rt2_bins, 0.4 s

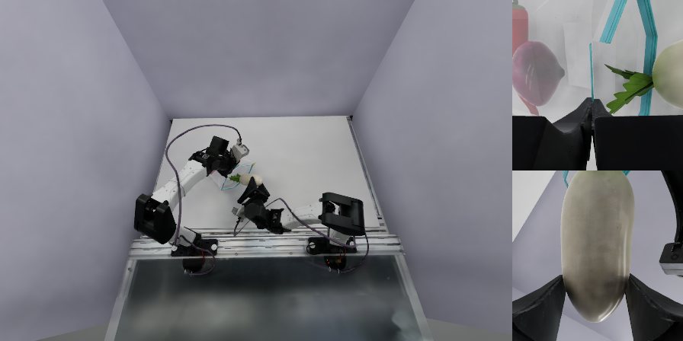R 239 26 168, 93 29 -24, 0 63 78, 54. L 315 143 145, 42 -36 -83, -76 -64 -10, 1. Camera -152 13 951, 50 1 -87, -1 -100 -2

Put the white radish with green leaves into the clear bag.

0 148 146 120 123 155 130 147 128 129 128 129 128 128 255
